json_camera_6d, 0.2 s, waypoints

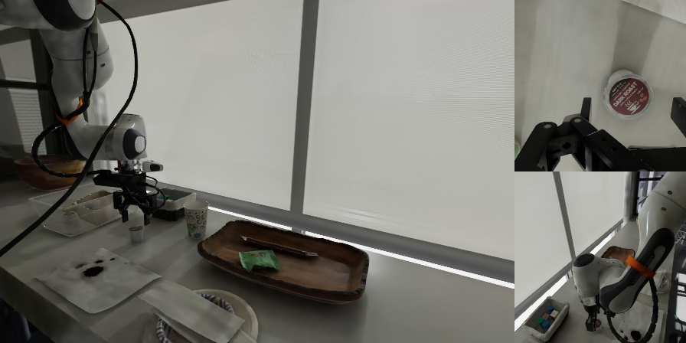R -400 167 881, -4 98 20, -98 -8 19, 77. Camera 445, 4 -97 -23
{"arm": {"position": [-0.400, 0.167, 0.881], "rotation": [-0.206, 0.192, -0.960, -0.978, -0.080, 0.194], "gripper": 0.077}}

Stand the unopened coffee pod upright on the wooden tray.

{"arm": {"position": [-0.400, 0.168, 0.878], "rotation": [-0.217, 0.211, -0.953, -0.976, -0.080, 0.204], "gripper": 0.077}}
